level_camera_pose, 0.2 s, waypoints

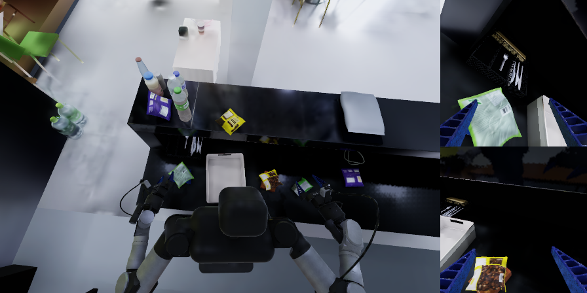R 476 979 189, -36 28 89, 93 3 36, 103. L -305 1093 237, 18 33 93, 72 -69 10, 103. Camera 1281, 1 93 36, 100 -1 0
R619745297464528589593503536103 L424773309518533593572431510103

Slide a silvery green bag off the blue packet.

L430780304503531595547415526103
